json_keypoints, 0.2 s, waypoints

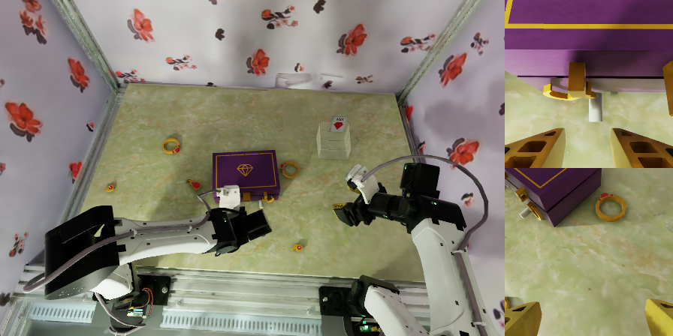R 242 -251 150, 44 54 -72, 77 -64 -1, 68. L 219 54 48, 63 8 -77, 13 -99 0, 31. Camera -21 -15 784, 47 2 -88, 6 -100 1
{"right": {"points": [189.6, -316.3, 235.6, 208.3, -223.4, 149.9, 276.0, -279.1, 149.2]}, "left": {"points": [143.6, 44.0, 140.2, 222.5, 29.0, 47.5, 216.0, 79.3, 47.6]}}

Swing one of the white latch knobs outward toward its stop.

{"right": {"points": [189.4, -316.1, 235.6, 208.1, -223.2, 149.9, 275.8, -278.9, 149.2]}, "left": {"points": [161.0, 42.2, 119.5, 238.0, 27.3, 25.2, 231.8, 77.2, 25.7]}}
